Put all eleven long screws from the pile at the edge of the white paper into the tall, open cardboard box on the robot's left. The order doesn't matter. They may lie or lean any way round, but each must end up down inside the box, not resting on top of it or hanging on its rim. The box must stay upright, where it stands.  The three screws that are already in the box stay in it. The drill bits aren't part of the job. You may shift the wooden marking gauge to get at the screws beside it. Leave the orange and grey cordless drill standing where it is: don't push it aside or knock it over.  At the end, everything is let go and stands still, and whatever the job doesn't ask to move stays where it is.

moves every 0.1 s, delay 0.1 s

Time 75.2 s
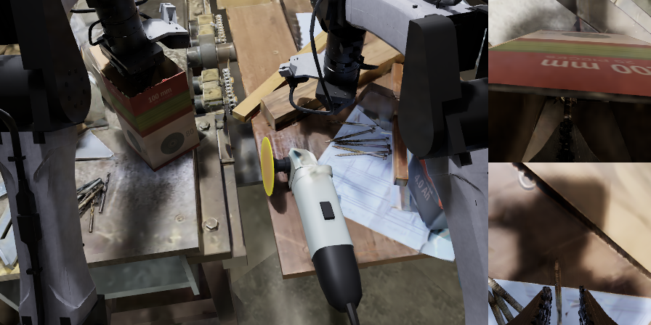C550 R536631396501598518529483594022 L448611390500600510566507425004

R499502501 L501517489492502500497
L500508491495501500497
L500501495
L500498495
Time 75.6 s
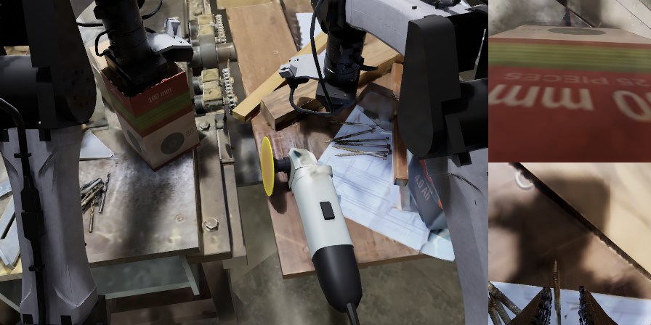C550 R536632396501598517529483594022 L449616388500600504566503425004

L500499495
L500499496
L500498497
L500497498
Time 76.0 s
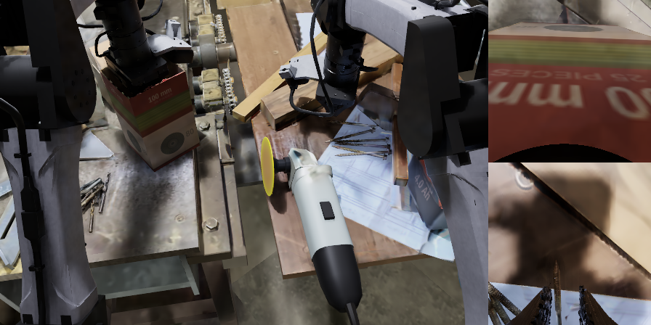C550 R536632396501598517529483594022 L449616387500600503565502424004

L500497499
L500498500
L500498501
L500498501
L500498501
L500498501
L500498501
L500498501
L500498501
L500498501
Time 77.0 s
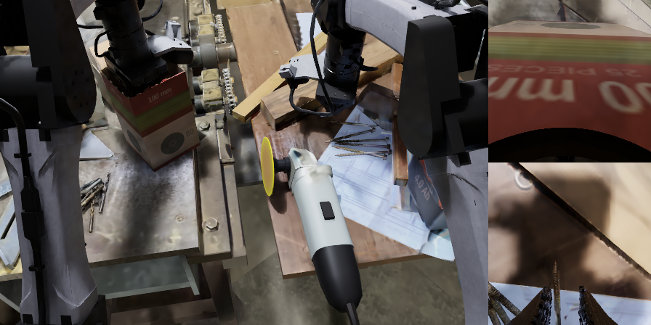C550 R536632396501598518529483594022 L449616387500600502565502424004

L500498501
L500498501
L500498501
R501508499499500499508 L500498501501500500519
R503516497497500499508 L500498501501500500519
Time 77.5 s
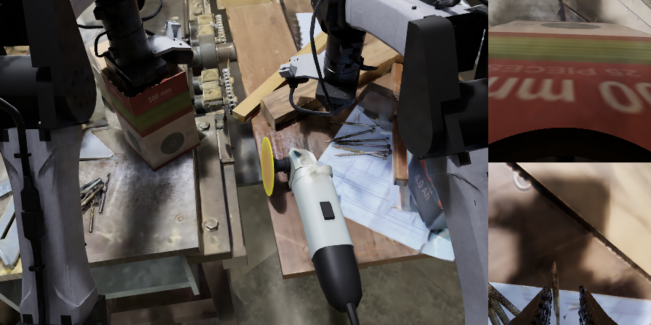C550 R536632396501598518529483594023 L449616387500600502565502424006

R503520496496500499496 L500498501501500500514
R503523495496500499492 L500498501
R502519495496500499495
R502516496497500499500
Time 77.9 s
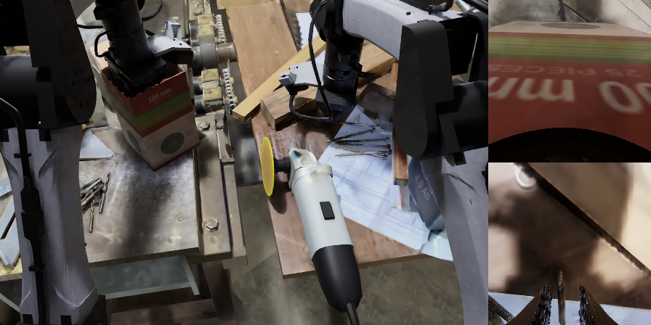C550 R536636396502599515529485595022 L449616387500600502565502424021

R502514495497500499500
R502513496
R502510497
R502508497
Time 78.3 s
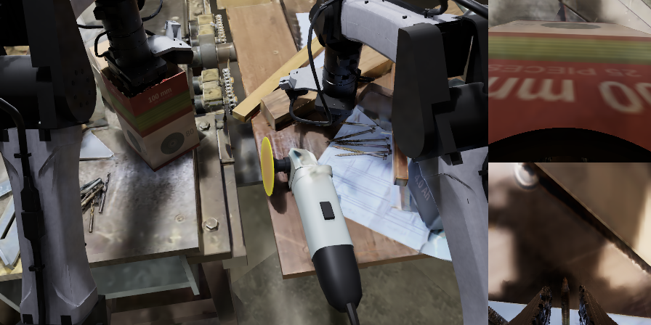C550 R536639395502599513529487595022 L449616387500600502565502424021

R502508497
R502508496
R502508497
R502508496
R502508496
R502507496
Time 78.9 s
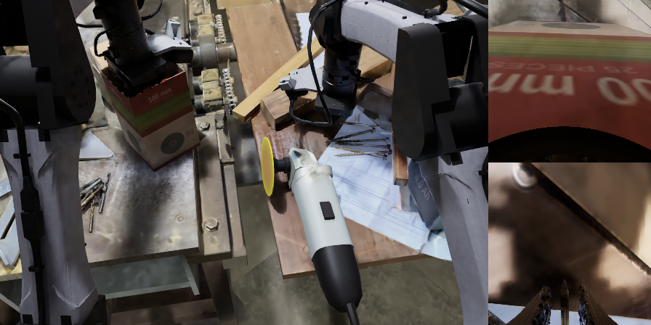C550 R536639395502599513529487595022 L449616387500600502565502424021

R501505497
R501505497
R502505497498500499489
R501505497498500499489
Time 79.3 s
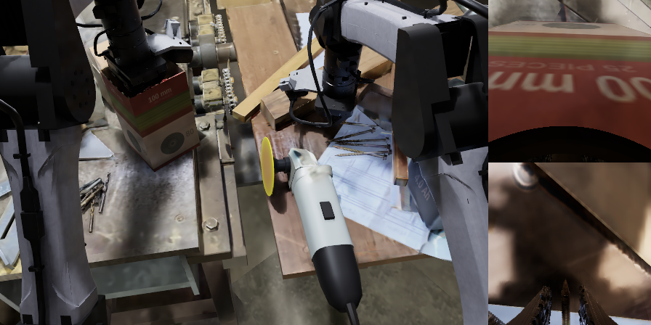C550 R536639395502599513529487595019 L449616387500600502565502424021

R501505497499500499491 L500494495497500500500
R501504497 L500488489495500500500
R501504497499500500492 L501476488495501499500
R501504497499500500495 L502467489496501498500
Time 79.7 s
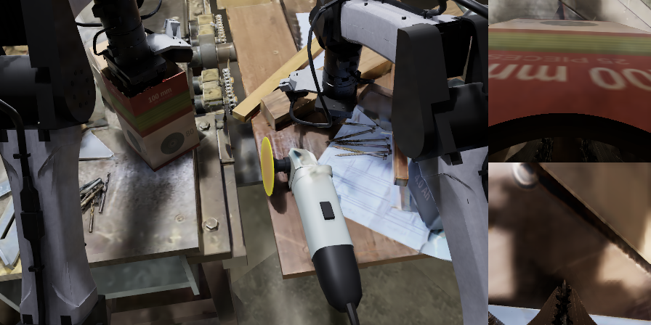C550 R537640395503599513529487595005 L449614386500600501565501424021

R497501494499501500500 L505457496503500494500
R493497492 L509455500508499490500
R490491486498501500500 L515455506514497487500
R487484480497501499497 L519452513521495485500
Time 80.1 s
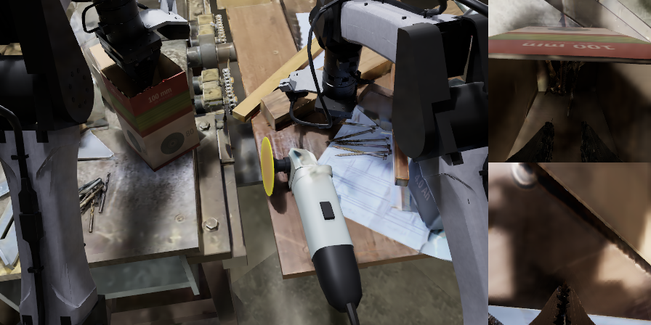C550 R537640395503599514529486595004 L450603387504600507565503424021

R487469476496505500497 L523457519525493483510
R487455472495508501497 L527468524526491482510
R487440476498517505497 L530479523523491481505
R486426483502525509497 L533484523521492480500
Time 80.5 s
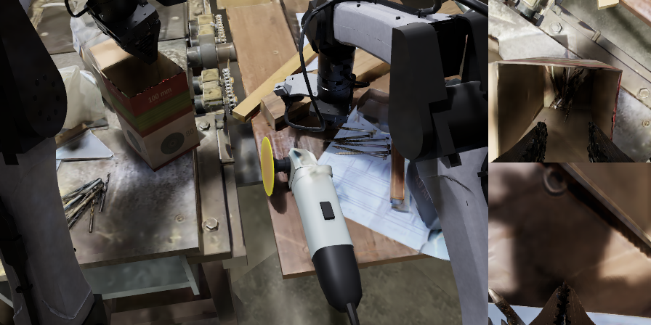C550 R535639390505599509532490594004 L455590387516595528569510428031

R482424497508533514497 L535483518520493479500
R477428505511538517497 L537479514520494478500
R477439503509542519497 L537475511521494478500
R477448501506543520497 L537474511522495477500
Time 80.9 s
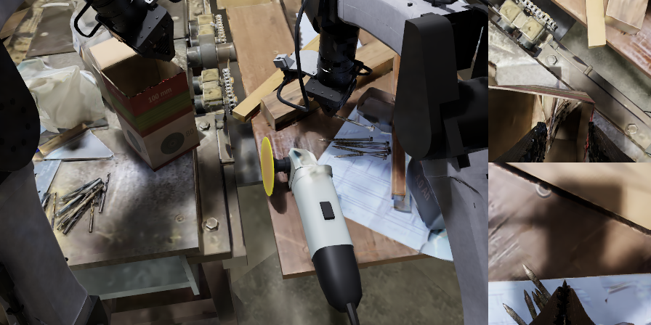C550 R533628390501599512559490580004 L463589386528586542575508434031

R478450499504544520497 L538476512523496478500
R479447499504545521497 L540477513524497478500
R479442500503545521497 L541478515526497479500
R479440499503545521497 L542477517528497479500
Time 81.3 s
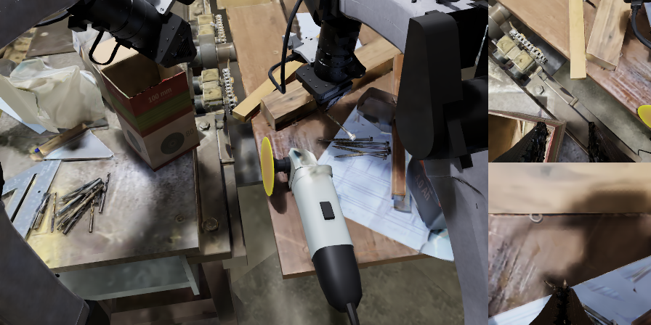C550 R529626390494599514587499549004 L473588382539573556578506438031

R480440499502545521497 L543476516529497480500
R482442497501545521497 L544474515530497479500
R482441497499544522497 L542473508529497479500
R482440497499544522497 L538472502528496478500
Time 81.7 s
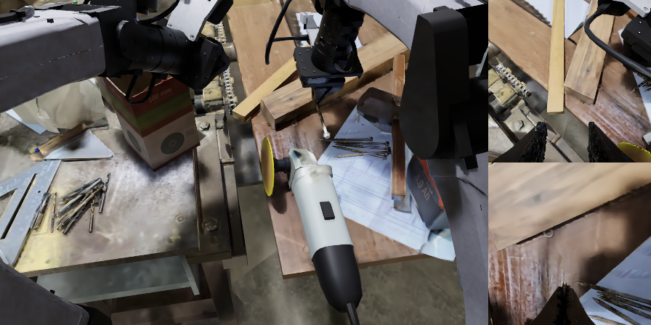C550 R525621389486598516599512509004 L486591380550555567578506438031

R483440497498544522497 L532469495527496477500
R484440496497544522497 L529466490526497476500
R483439495497541522497 L526473495521497480500
R481438494496538523497 L525481501516498483500
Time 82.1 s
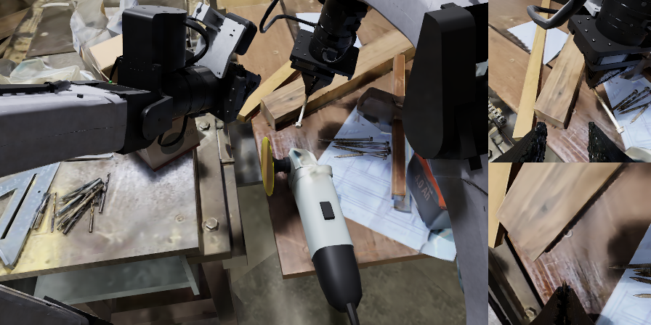C550 R521616389479596518591526467004 L497594372558536573577503437031

R486440495499531519497 L521490512509497489500
R492443497502524514497 L517503519503496493500
R495448497504516509497 L513515520497496497500
R496453497505510507497 L511516517495497499500
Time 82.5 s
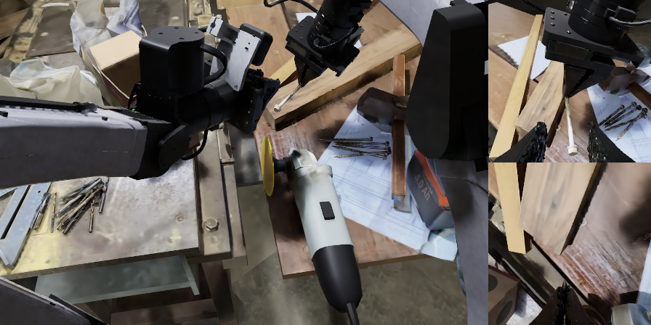C550 R519611389474594520574533442004 L503596371561529573577501436031

R496457497505505506497 L509503516499498498500
R496458497506503506497 L507493515501498497500
R496458497506502505497 L506491514502497496500
R496459497506502505497 L505492513502497496500
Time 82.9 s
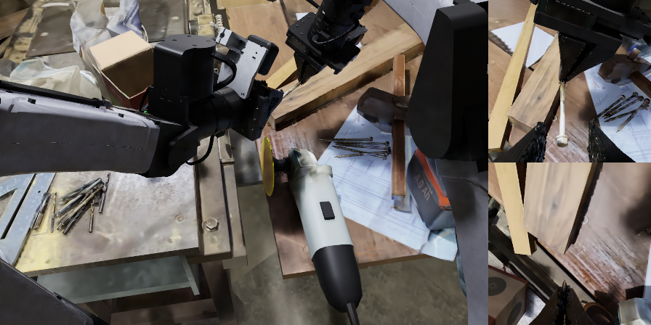C550 R519610389473594521570534437004 L504600372561533572577500436031

R497461497506501505497 L505492513502497497500
R498470497505500504497 L505492513502497497500
R499484498502500502497 L504492511502498497500
L502492508502498497500
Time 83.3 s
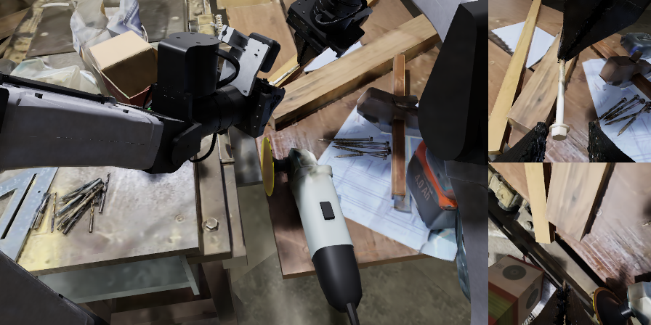C550 R518599388470591527568541439004 L505600373560534573577499436031

R501508500 L501493505502499498500
R501511500 L501494504
R501511501 L501496502
R501511501
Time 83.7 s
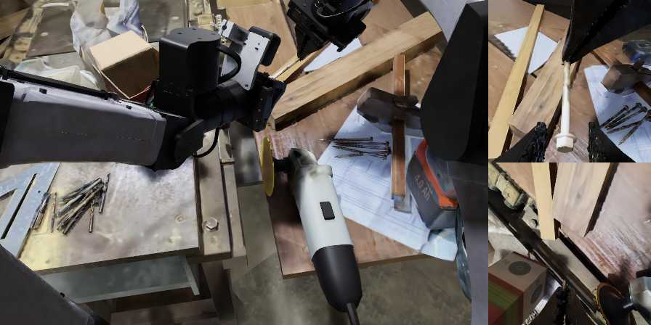C550 R517597388469591527568541439004 L506598375560531574578498438031

R501511501
R501511501
R501511501
R501510500
R501508500
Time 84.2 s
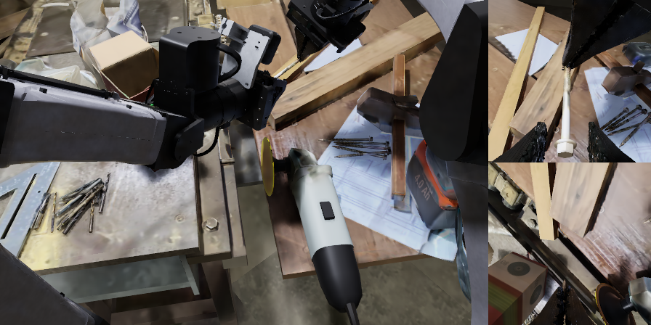C550 R517598388469591527568541439004 L506598375560531574578498438031

R501504500
hold
hold
hold
L500501500500500500469
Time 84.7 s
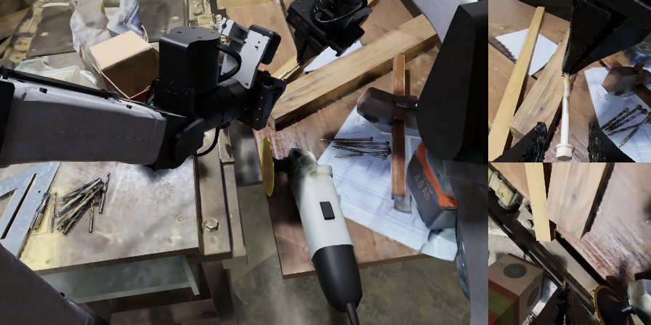C550 R517600388469592526568540438004 L506598375560531574578498438031

R500501499 L500500500500500500469
R500501499500500500520 L500500500500500500488
R500501499500500500520 L500500500500500500491
R500498499501500500515 L500499500500500500491
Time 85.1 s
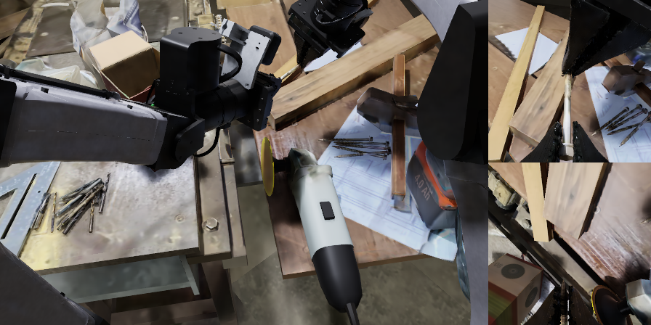C550 R518601388470592524568539438015 L506599375560531574578498438010

R499495501 L500499500500500500491
R499494502
R499492503
R508480505507500502500 L496500493500501501491
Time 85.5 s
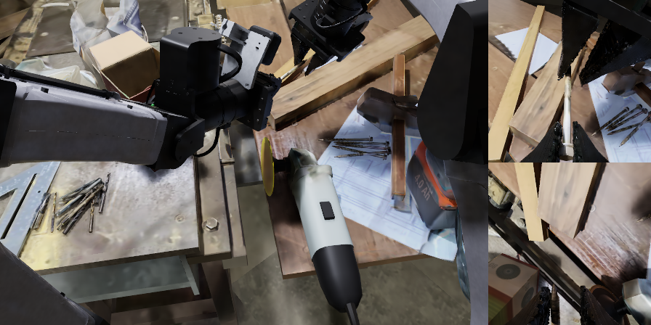C550 R518602387470593523568538437023 L506599375560531574578498438010

R517467508510500503500 L491501487499502501491
R516468508510500503500 L479510475493502506491
R511470507510499503500 L469520462487503511491
R504482503511486496500 L461530466474501520491
R500492500512473490500 L461539472461501528491
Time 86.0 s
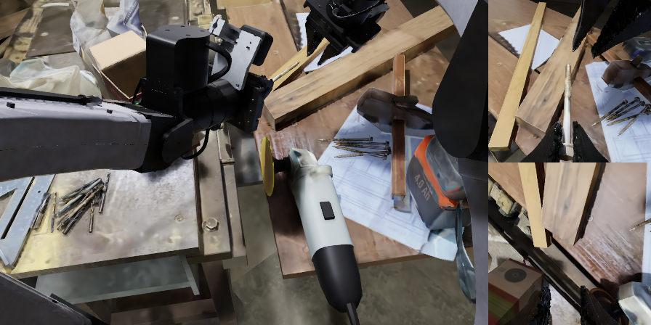C550 R523598388470591527566541438023 L501597371558536573579499438010

R500502499512465485500 L464529477457502530491
R501508497511461481500 L463513475458504529491
R501513496509459480500 L456507464460505528491
R499518494507457479500 L452503455460506527491
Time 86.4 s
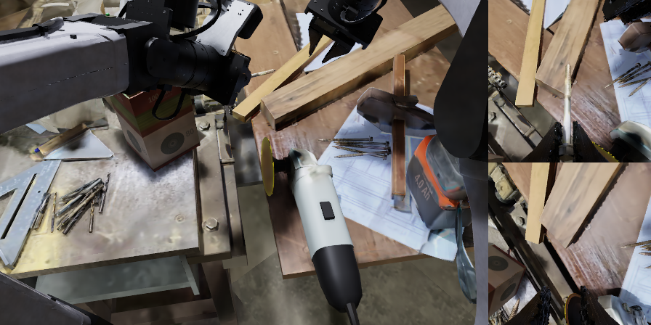C550 R525597389472592529585538463023 L493592373546565561579500439010

R498522492505456479500 L445495451463507526491
R498526492503456479500 L441487452466507524491
R498528492502456479500 L436485462473507521491
R499529492501456480500 L435485472479507519491
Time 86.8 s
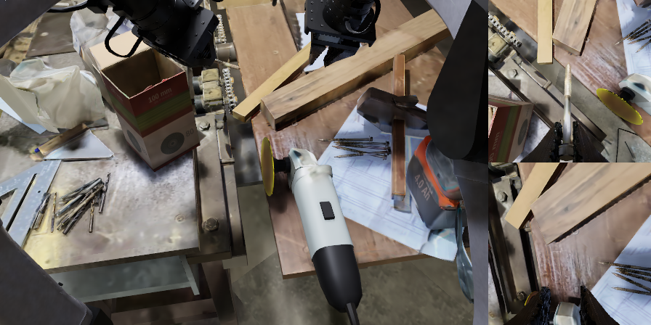C550 R525600388477594527597523501023 L479581370533584544578503437010

R499528491500455480500 L434491483486507517491
R499527490499455481500 L434495492491507515491
R499527490498455481500 L434504493489505514491
R499526490498454481500 L434510494486503514491
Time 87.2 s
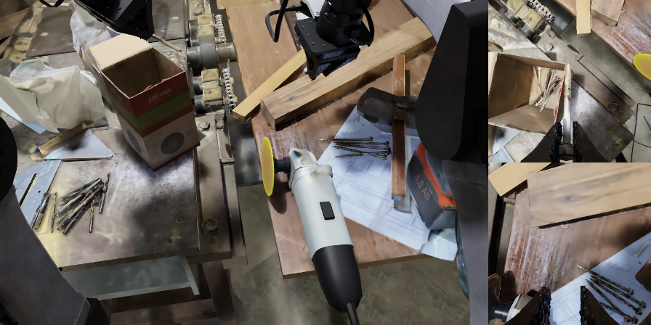C550 R525606387483596522591507540023 L459572373521589542576512436010

R499525490497454482500 L453533501481504513491
R500524489496454483500 L472554507477506513491
R500524490496454483500 L491569508473508511491
R501524492495454483500 L500571507473509510491
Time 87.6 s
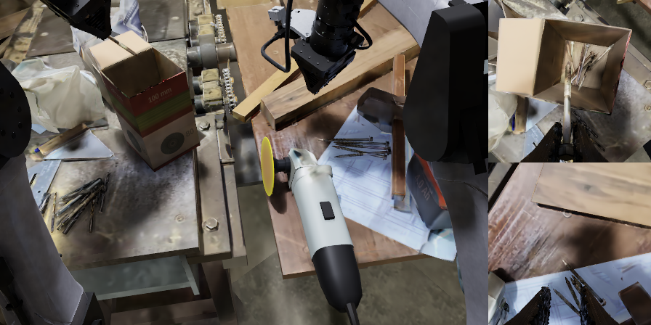C550 R525611386490598517568494573023 L444579381509594533575516435010

R504529495495455483500 L505563504477508509491
R507535497494457483500 L507555501480507509491
R513541506497464482500 L508548499482506508491
R517546514499469482500 L508547499484506507491
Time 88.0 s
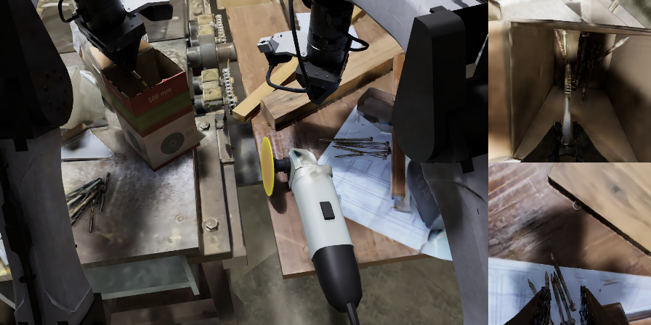C550 R527617386499599513534489593023 L446598388504599516569509428010

R515547505495476487500 L507543503491504504491
R511545495491482491500 L505539508497503502491
R506533491491488495500 L502532495494502501491
R504522494494492496500 L501532477488502500491
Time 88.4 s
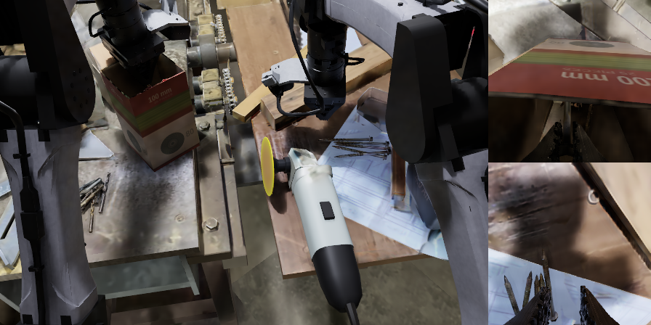C550 R530627387507599509512490599023 L449608393501599514566510426010

R503515497496495497500 L500527472486502500491
R503514498497496497500 L500521474487502501491
R503514497497497497500 L500511480490502501491
R503514497497497498500 L500510481491502501491
